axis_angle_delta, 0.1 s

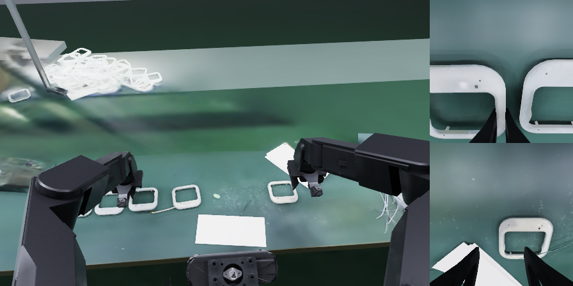R 542 -285 82, 0 0 -100, 0 100 0, 49. L 594 268 18, 1 1 -100, -2 100 1, 8. Camera -46 25 858, 72 -5 -69, -7 -100 -1

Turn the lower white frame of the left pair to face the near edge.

right rotation: -0.56 -0.77 0.32 0.1; gripper: 5.0
left position: 0.0 -0.1 0.4; rotation: -0.52 -0.26 -0.81 0.2; gripper: 2.3
